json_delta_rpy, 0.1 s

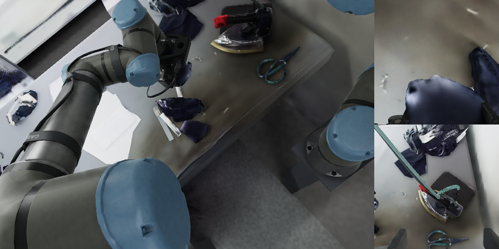R 374 -373 428, 48 -2 -88, -2 -100 2, 88. L 469 -98 118, -8 -13 -99, -65 76 -5, 72. Camera -1 -1 864, 39 -2 -92, -56 -80 -22

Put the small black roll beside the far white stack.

{"left": {"position": {"x": 49.5, "y": 10.9, "z": -10.4}, "rotation": {"roll": -2.2, "pitch": 2.4, "yaw": 7.6}, "grip": 0.37}}
